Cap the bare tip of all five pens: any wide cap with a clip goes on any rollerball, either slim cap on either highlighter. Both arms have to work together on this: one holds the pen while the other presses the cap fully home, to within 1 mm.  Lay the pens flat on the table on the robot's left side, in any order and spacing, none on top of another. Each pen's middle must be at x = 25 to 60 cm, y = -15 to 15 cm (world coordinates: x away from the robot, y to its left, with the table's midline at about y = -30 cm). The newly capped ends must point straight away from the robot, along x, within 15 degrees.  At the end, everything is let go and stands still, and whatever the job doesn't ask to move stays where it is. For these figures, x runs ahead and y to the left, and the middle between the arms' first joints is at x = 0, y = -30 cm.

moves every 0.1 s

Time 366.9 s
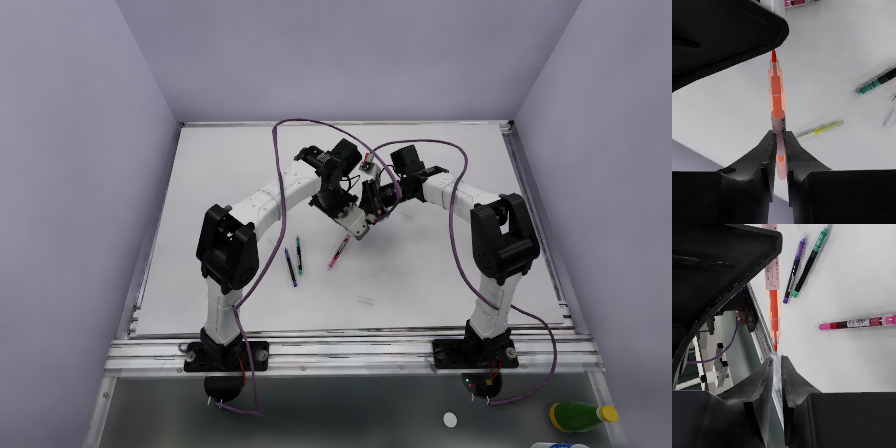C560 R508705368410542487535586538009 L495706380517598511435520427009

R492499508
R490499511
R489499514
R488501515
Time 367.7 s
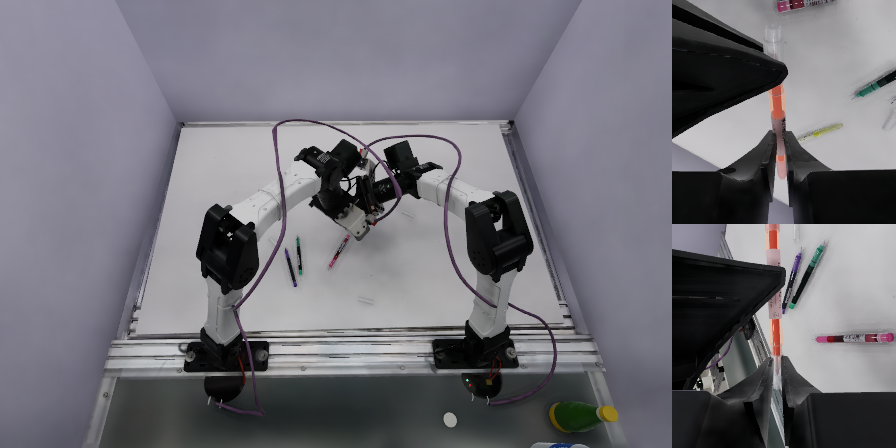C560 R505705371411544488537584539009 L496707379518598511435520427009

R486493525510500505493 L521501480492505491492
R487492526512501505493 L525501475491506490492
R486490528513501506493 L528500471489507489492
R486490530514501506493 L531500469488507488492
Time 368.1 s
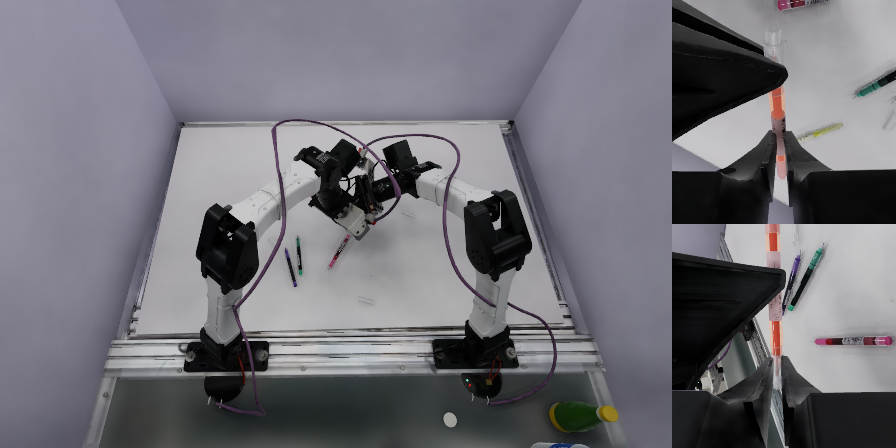C560 R504706372411545488537584539009 L495707380518598511435520427009

R486488531515501506493 L532500467487508487492
R486488531515502506493 L532500466487508488492
R486488533516502506493 L534500464487508487492
R485487534518502507493 L536500462486509486492
R485487535518502507493 L537500460485509486492
R485486535518502507493 L537500460485509486492
R485486535518502507493 L537500461485509486492
R485486535518502507493 L537500461485509486492
R485487535518502507493 L537500461485509486492
R485486535518502507493 L537500461485509486492
R485486535518502507493 L537500460485509486492
R485486535518502507493 L537500461485509486492
R485486535518502507493 L537500461485509486492
R485486535519502507493 L537500461485509486492
R485486535519502507493 L537500461485509486492
R487488530515501506493 L531499467488508488492
R489490525512501506493 L525499473490506491492
R492493517507500504493 L514498484494503495492
R495497508502499503493 L503497495499501499492
R496497507501499503493 L502497496
R497498505499499503520 L499497499501500500492
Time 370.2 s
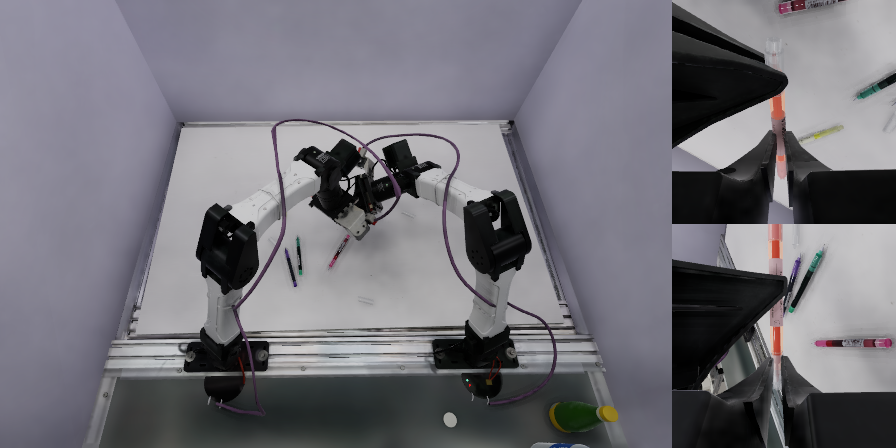C560 R504705372411544489537584539009 L496707379519598510435520427009

R498500502497498502520 L496497502502499502492
R499500501498498502518 L496497502
R499500501498498502500 L497496502
R507500494497499502500 L493496506
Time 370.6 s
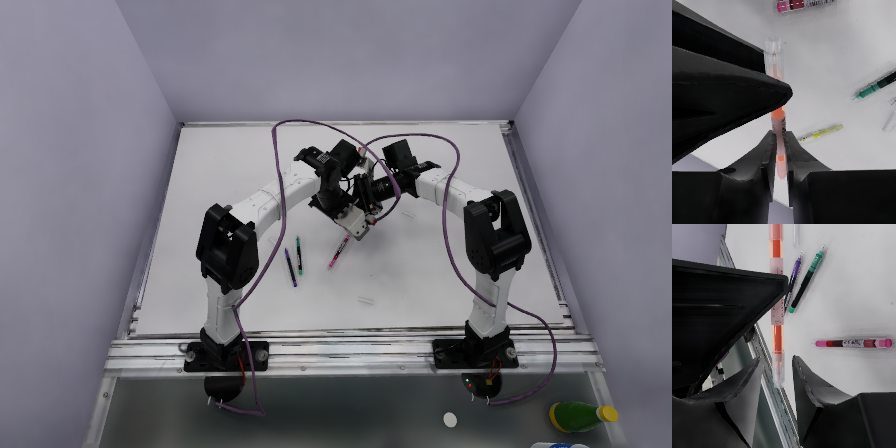C560 R504705372411544489537584539027 L496707379518598510435520427009

R515501487497499502500 L490496509
R518501484497498502500 L480495512501495500492
R518498484499498503500 L472494513501491500492
R513494492501498503500 L464492510500484499492
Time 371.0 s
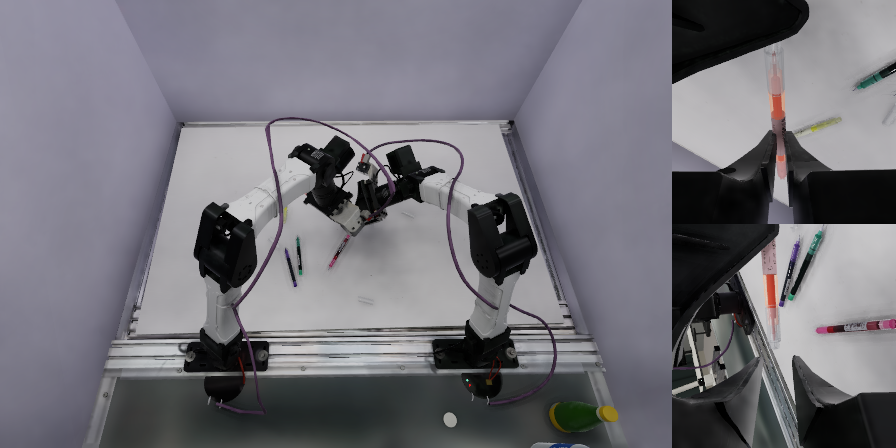C560 R507707368412545488538585538027 L491708382517598511438519424009

R509495493501498503500 L462491503499479499492
R507494488505495500514 L462488498499474498492
R508494481508493497515 L463483497500471497492
R510493472514491493511 L462481497501469497492
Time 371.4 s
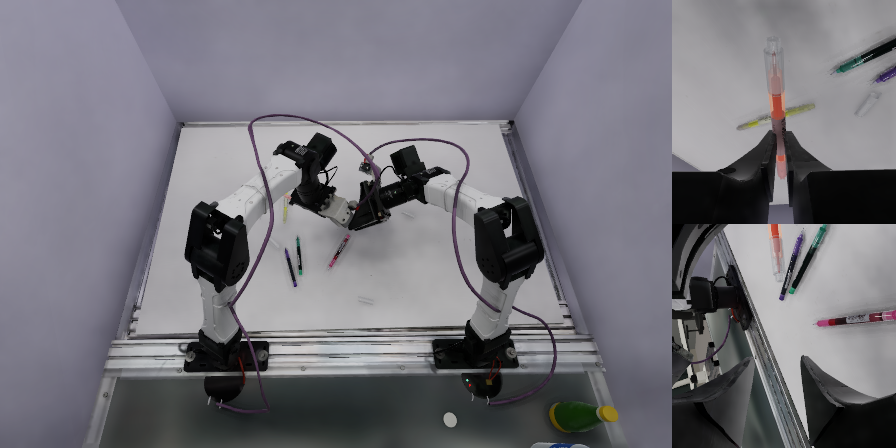C560 R509704365412546488537582544041 L480709383514598511456516412009

R512495468518490490500 L462483497500468497492
R512501463521488487500 L463487496499468497492
R513507463522488485500 L465489495499467497492
R515514464522489484500 L466490494499467498492
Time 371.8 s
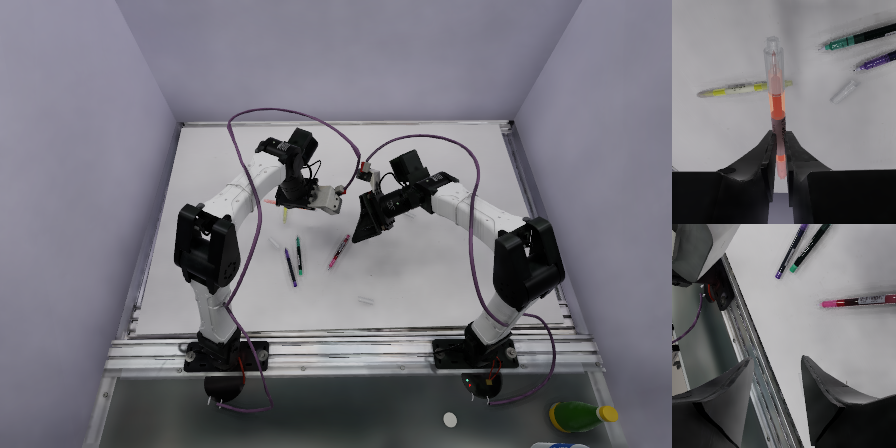C560 R511701354417556490538567564041 L469708383512599512483514402009

R516518466522489483500 L467490494500467498492
R516521468522490483500 L469490495500468498492
R516523471523490483500 L469491495500467498492
R516527471523490482500 L471492496500467498492
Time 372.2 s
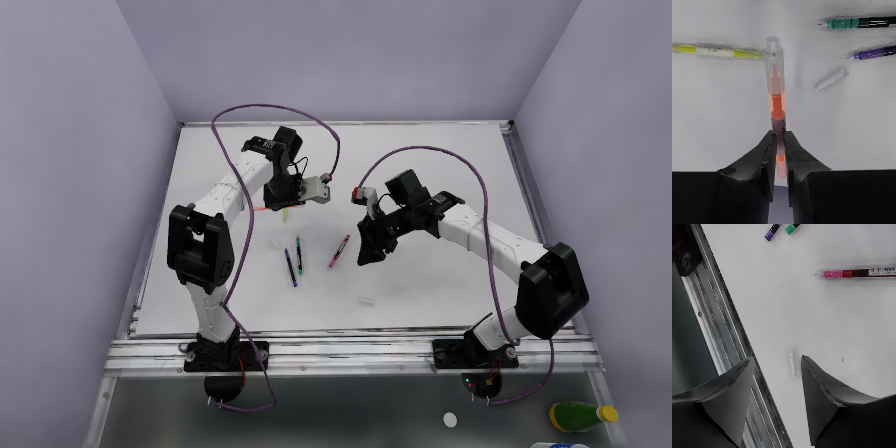C560 R514704343425566494537549579041 L461709382510599512508511401009

R516529473524490483500 L472494495500467498492
R514531476525490483500 L473495495500467498492
R514533479526491484500 L475495496501467498492
R511532484526492485500 L476496497501467498492
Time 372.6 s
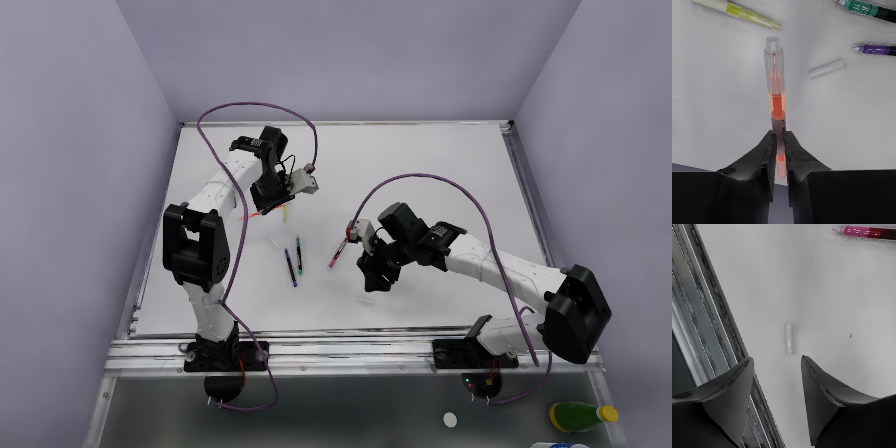C560 R518713329438578501530523593041 L452711380506599510539507408009

R510531487525493487500 L478497498502468498492
R506523497520496490500 L480499499502468498492
R504515505515499494500 L481500501502467498492
R500507512511501497500 L482501502502467498492
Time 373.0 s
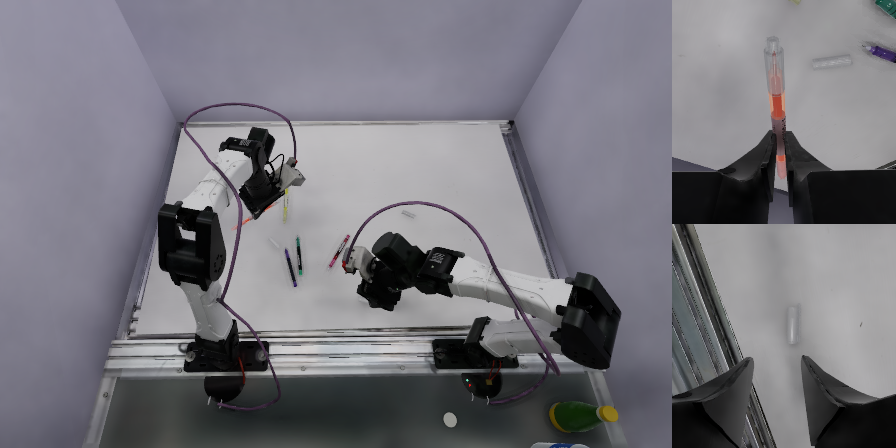C560 R521719323445583509525506597041 L446713379505600509561504420009

R499504512507501498500 L483503502502467499492
R499503509505500499500 L484508501501467499492
R499503507504500499500 L485511501500467499492
R498503506503500499500 L487513502500467499492
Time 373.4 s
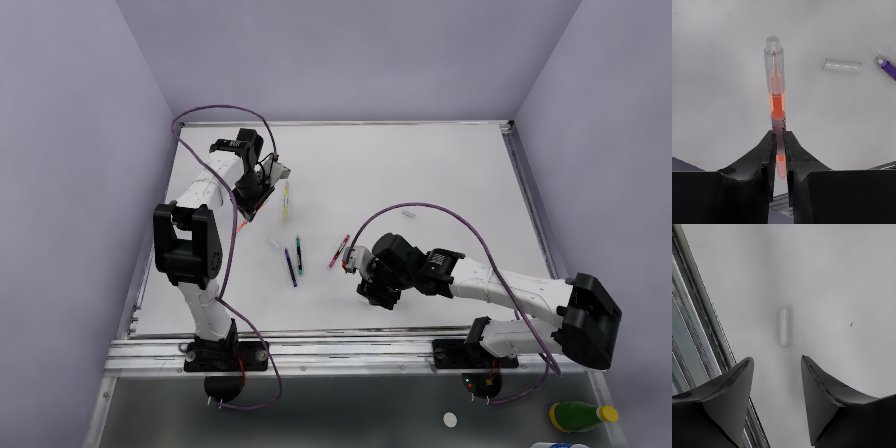C560 R521719325445583513526502597041 L441715378503600509583502444009

R499503506 L488515503500467499492
R499504504 L489518502499467499492
R499504503 L490519503499467499492
R500504501 L490520503499467500492
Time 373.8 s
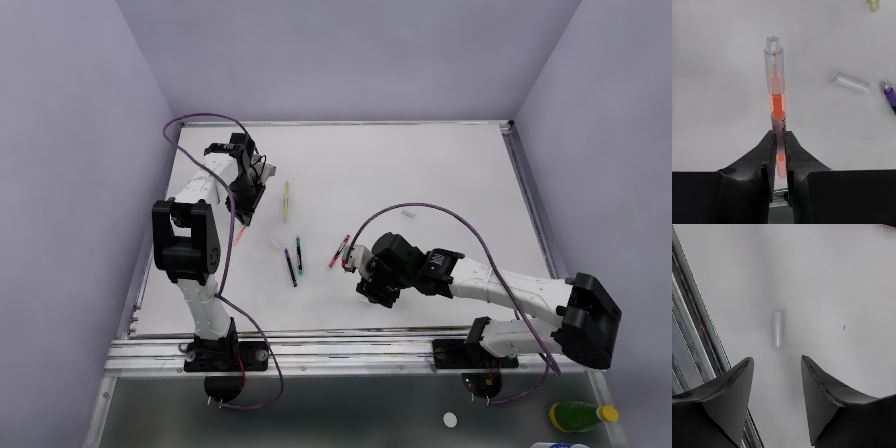C560 R521719326445582515526499597041 L438720377503600506595499469009

R500504500 L491520504499467500492
R501502499 L493523504500471500492
L495524504501475500492
L496520504501482501492
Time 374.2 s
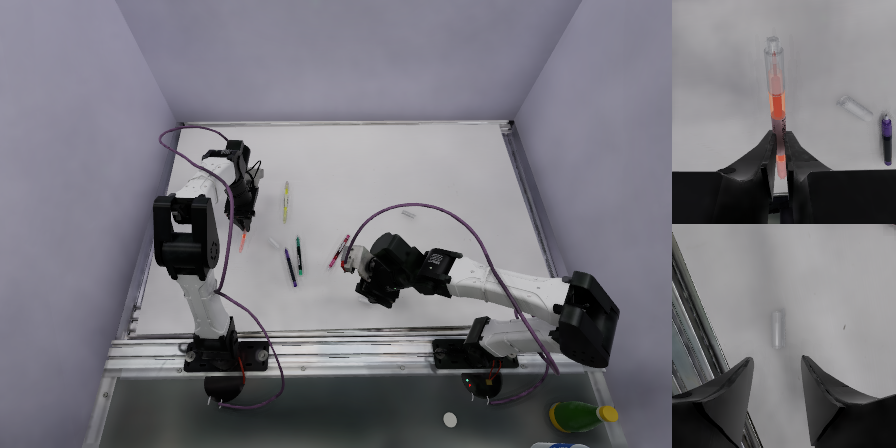C560 R521720326446583515526499597041 L437727376502600503600498493009

L497517506502488501492
L497514508503492501492
L497514507503494501492
L497513506502496502492
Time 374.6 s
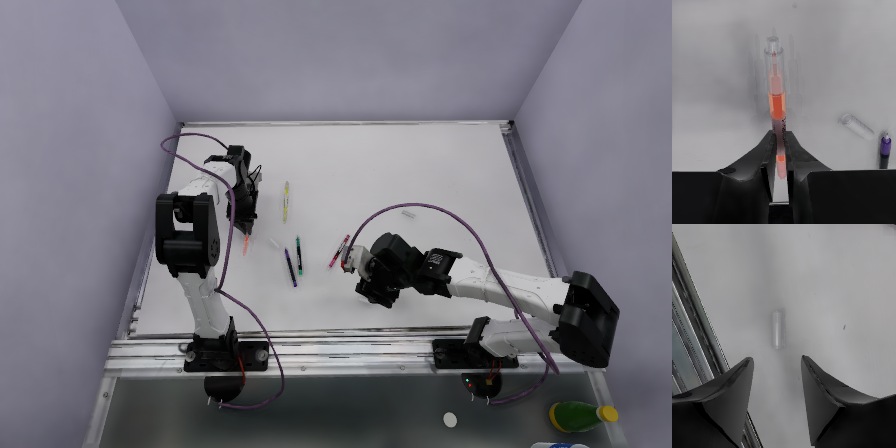C560 R521720326446583515526499597041 L437731376502600504600498499009

L497511506502496502492
L497510506502497502492
L497510505502497501492
L497509504502497501492
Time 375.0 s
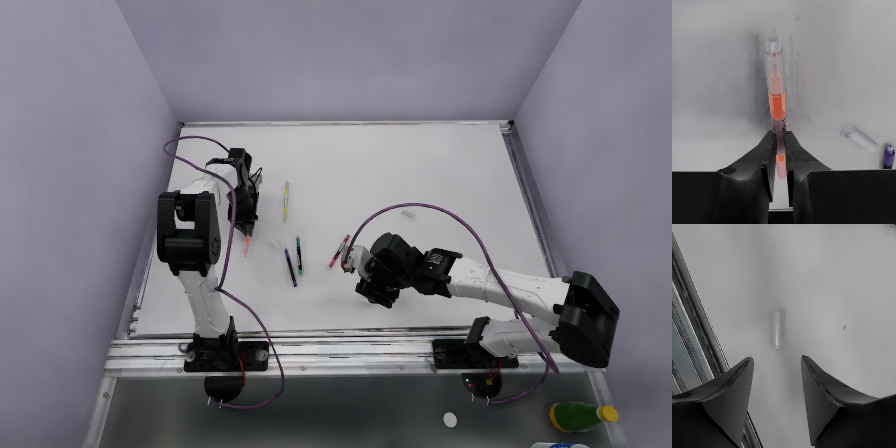C560 R521720326446583515526499597041 L437734376502600504600498499009

L497508504502497501492
L497505504502497501492
L497503505502497501492
L497502504502497501492
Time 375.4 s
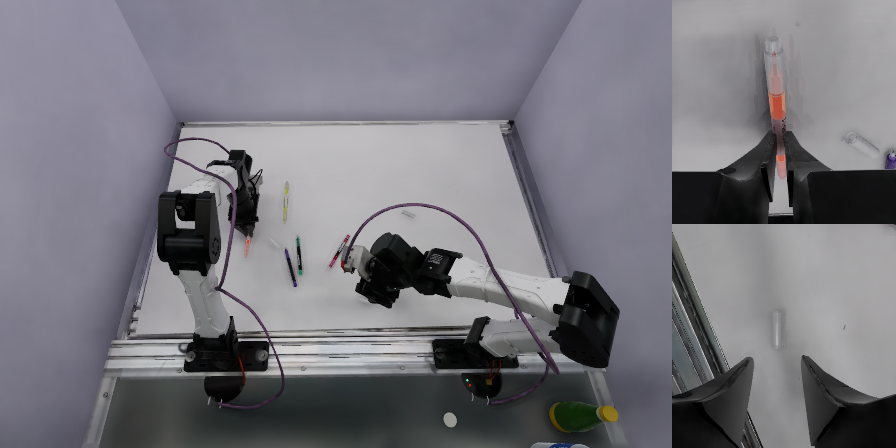C560 R521720326446583515526499597041 L437735377502600505600498499009

L497502503501497501492
L497502502501497501492
L497501502
L498500501
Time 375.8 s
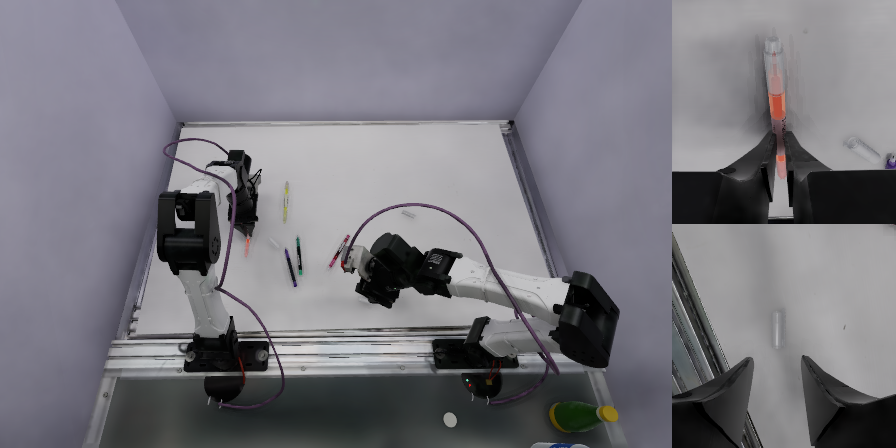C560 R521720326446583515526499597041 L436736377502600505600498501009

hold
hold
hold
L500500500500500500515
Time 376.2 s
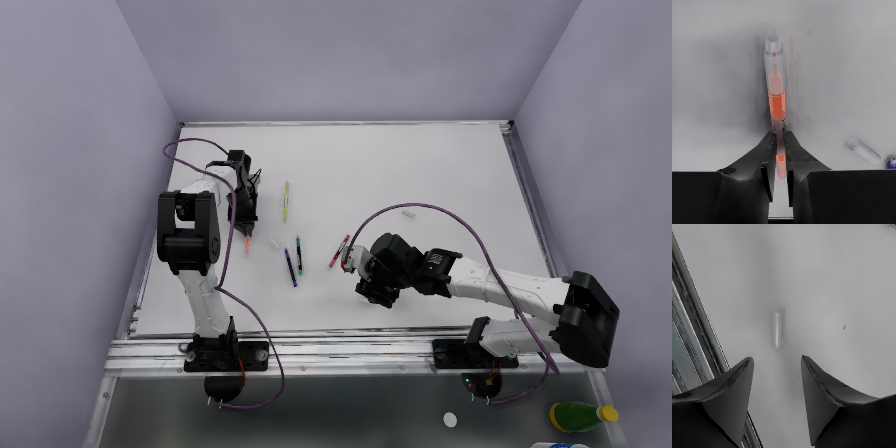C560 R521720326446583515526499597041 L436736377501600506600499502009

L501500500500501500515
L500500500500501500514
hold
hold
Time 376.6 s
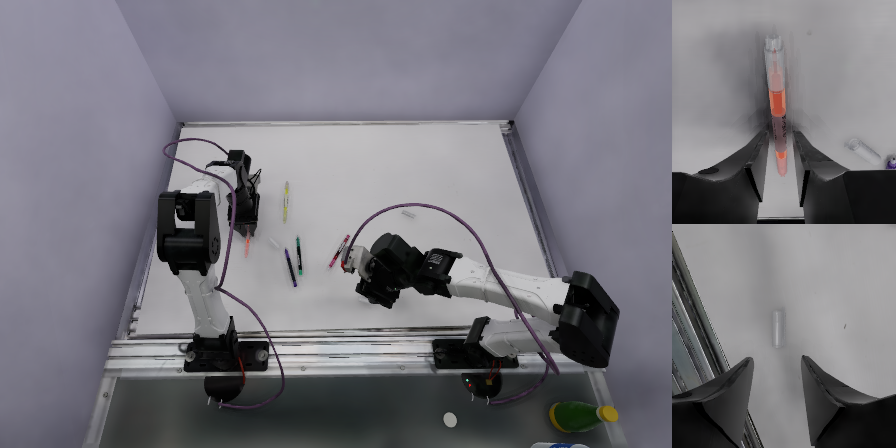C560 R521720326446583515526500597041 L436736377501600506600499502023

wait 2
L500499500
L500498500
L500489500
L500480500
L503464498501500500500
L505448498503499501500
L517440489510496502500
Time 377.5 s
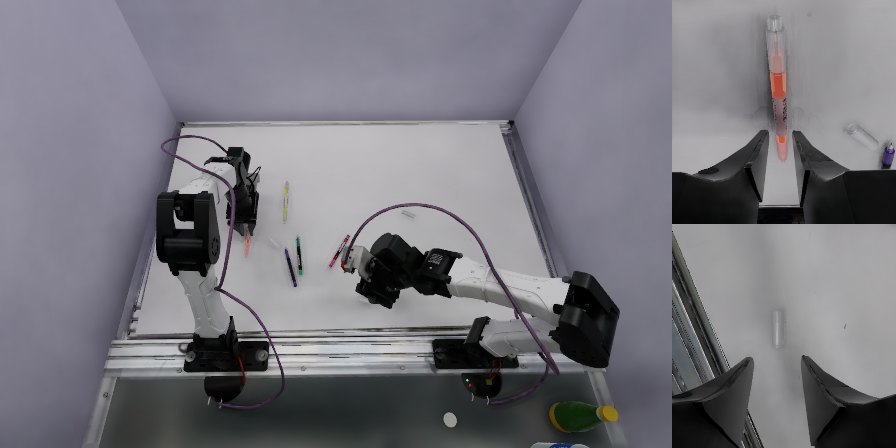C560 R521720326446583515526500597041 L436731376500600504600500503023

L528437478516493502500
L537448469519491503500
L539463464519489502500
L534478470517487502500
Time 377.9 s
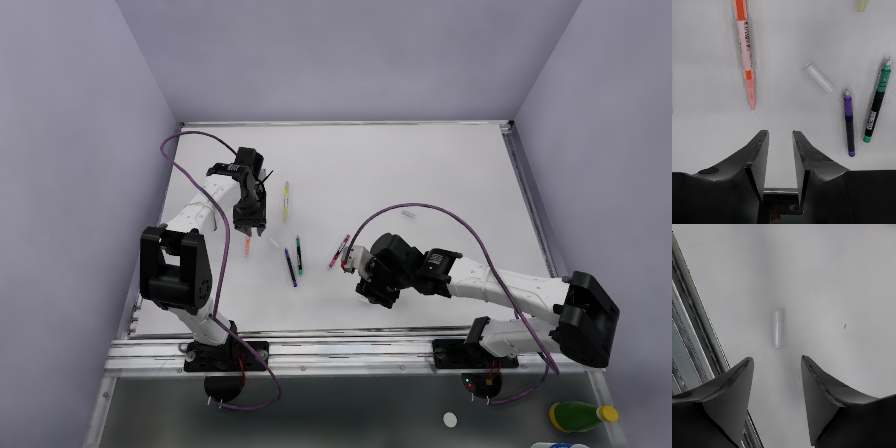C560 R521720326446583515526500597041 L446717366497598520600502506023

L531489475518486502500
L532493479520485502500
L531495481521485502500
L529497485521485501500
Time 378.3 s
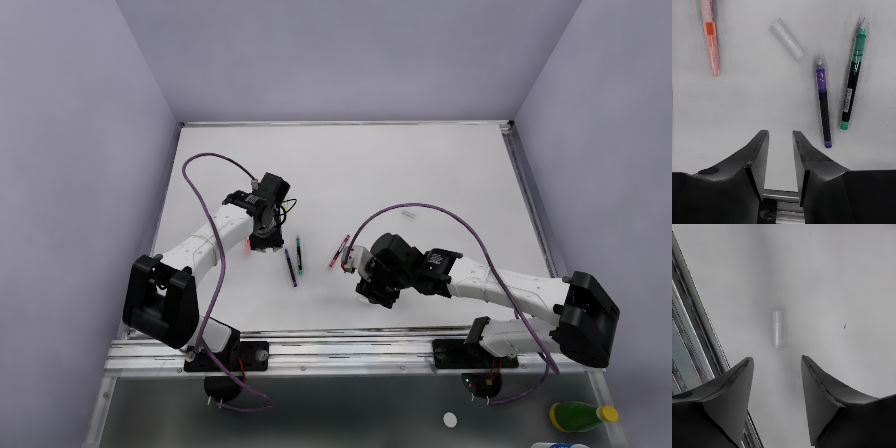C560 R521720326446583515526499597041 L457717355492594532599504513023

L523498490520485500500
L518500494518486500500
L514499497516488499500
L512497500515489499500
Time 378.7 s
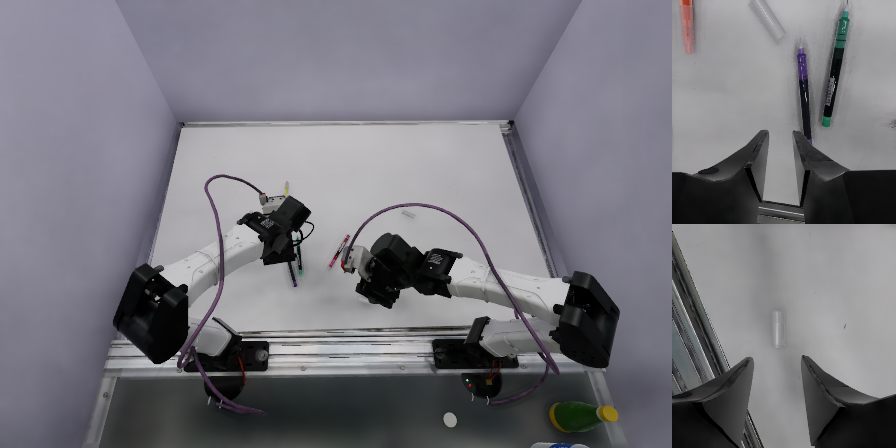C560 R521720326446583515526499597041 L463720350487590541598505521023

L510496501513491499500
L507494502511493498500
L506494503510494498500
L505494502509494498500
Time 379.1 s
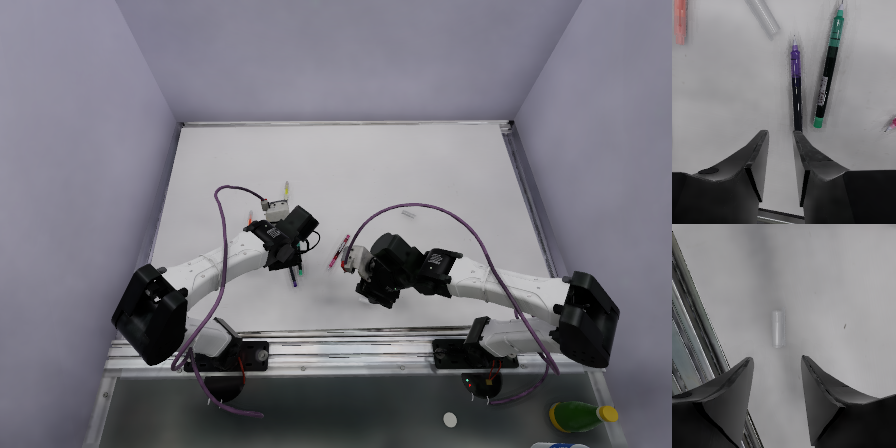C560 R521720326446583515526499597041 L465721349485587546596503526023

L507495501509495499500
L507496500509496499500
L506497500508496499500
L503496502507496499500
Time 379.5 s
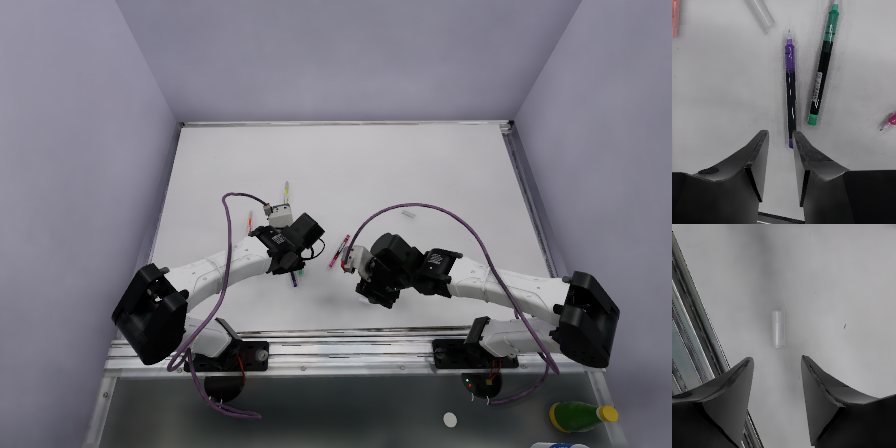C560 R521720326446583515526499597041 L467722347484586549596503528023

L502494504506497499500
L501494505506497499500
L501494504505498499500
L501494504505498499500
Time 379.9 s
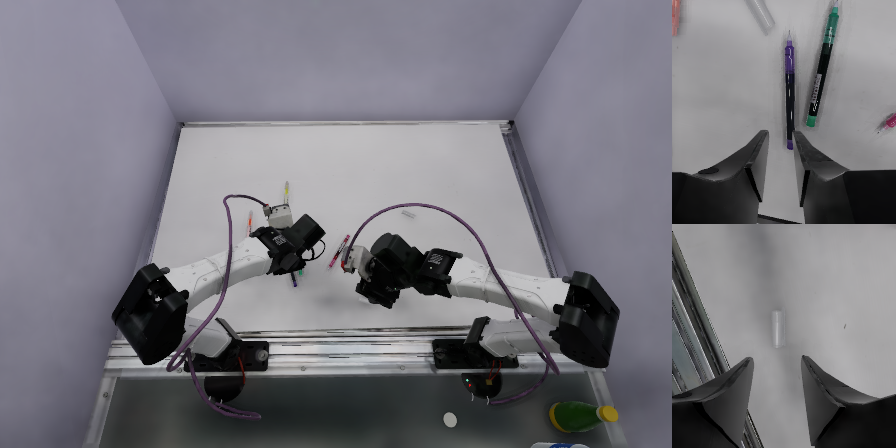C560 R521720326446583515526499597041 L467722347483585549596502530023

L501494503505499499500
L501494503504499499500
L501495502503499499500
L500497502
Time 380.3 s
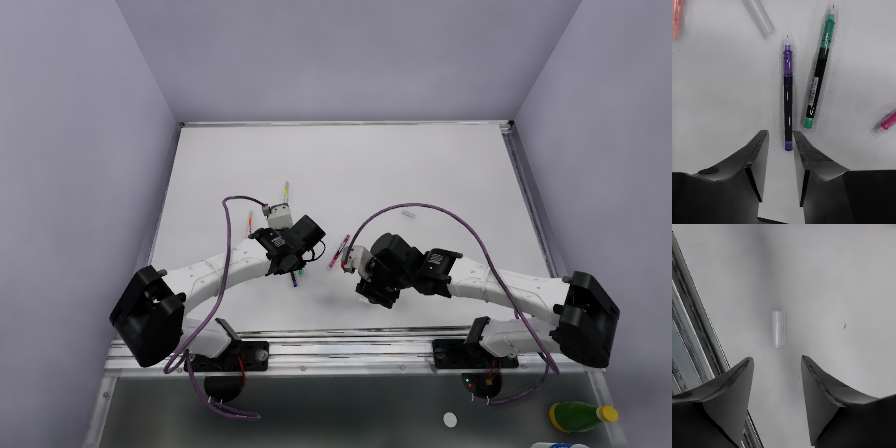C560 R521720326446583515526499597041 L467720348483584552595500531023

hold
hold
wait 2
R498507501 L500507502500501500505
R496514501 L500513503500501500505
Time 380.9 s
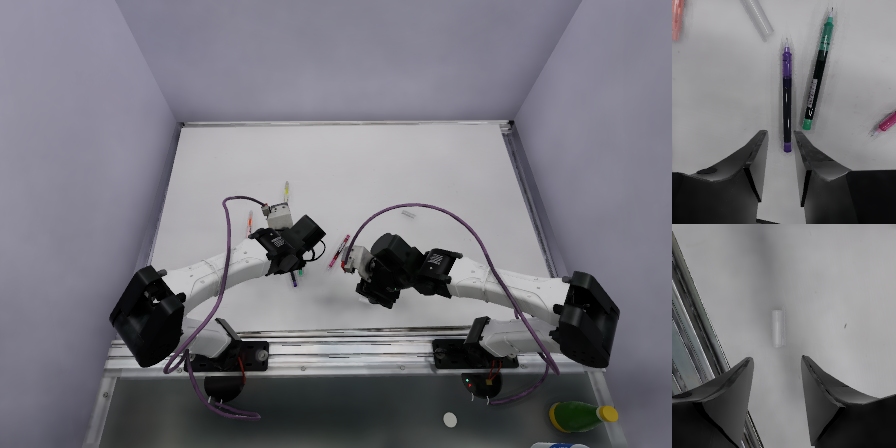C560 R521721326446583515526500597041 L467721349483583553595499531025

R494523502 L499523505
R490526503 L498527506
R488525505501501502500 L499528507
R487518506502502503500 L499524507
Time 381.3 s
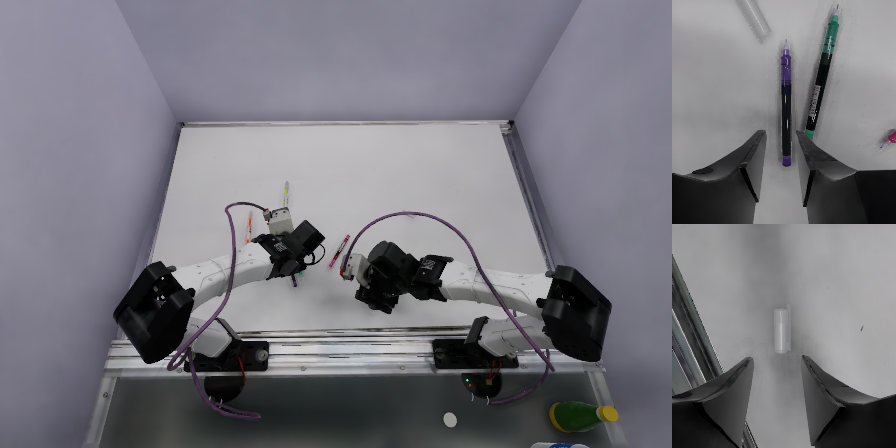C560 R522729325449585513525500597041 L467727349483583554595499531027

R486513507502502504500 L500520506
R487510507502502504500 L500517505499503501500
R489510507502502503500 L499516504498503501500
R491509506501502502500 L498516502498502501500
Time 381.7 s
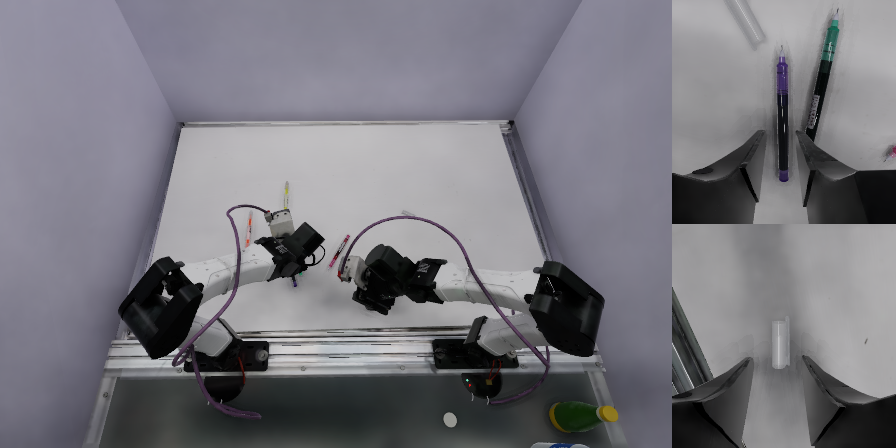C560 R520732325448584514526500597041 L467731351484582555595498531027

R492509505 L498516501497502501500
R493509504 L499516500497502501500
R494508504 L498514499497502502500
R495507503 L498512499497502502500
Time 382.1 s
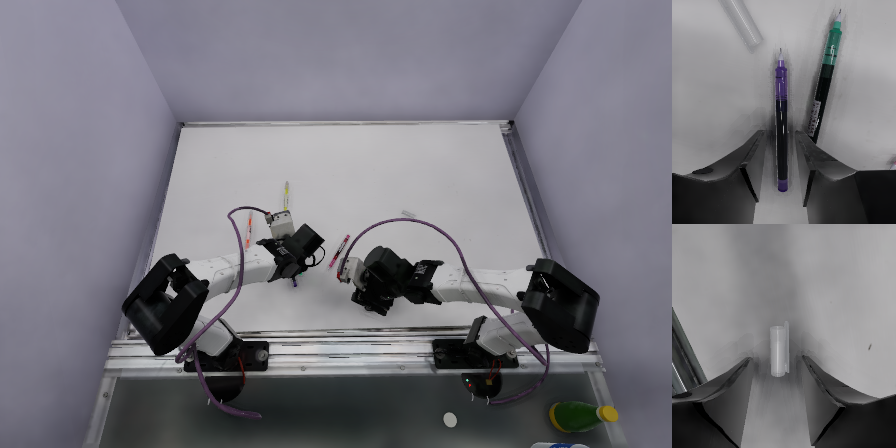C560 R519735326447584514526500597041 L467733351484582555595498531027

R494505504 L498511498497502502500
R495504503 L498509498497502502500
R495503503 L497509497496502502500
R496503503 L497508497496502502500
